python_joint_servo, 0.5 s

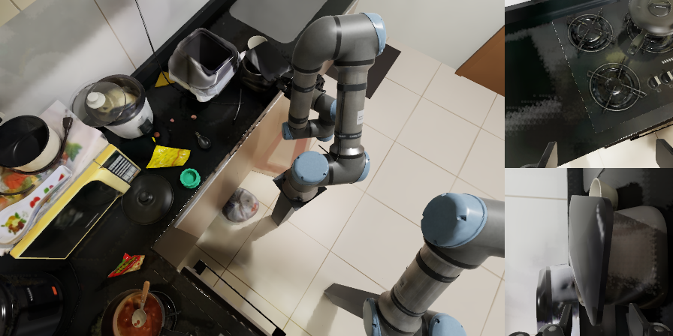R joints -208 -134 -149 84 129 76, -173 -708 112, 22 -94 -26, -8 25 -96, 54. L joints -45 -53 -111 -87 69 41, 374 354 403, 46 -4 -89, -1 -100 5, 88. Camera 335 -164 1072, -19 -27 -94, -82 57 0
right.servo_j([-3.626, -2.344, -2.601, 1.461, 2.254, 1.329])
right.gripper.move(0.054)
left.servo_j([-0.791, -0.931, -1.943, -1.513, 1.210, 0.711])
left.gripper.move(0.088)

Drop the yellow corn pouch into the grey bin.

right.servo_j([-3.541, -1.808, -2.664, 0.650, 2.399, 0.582])
right.gripper.move(0.088)
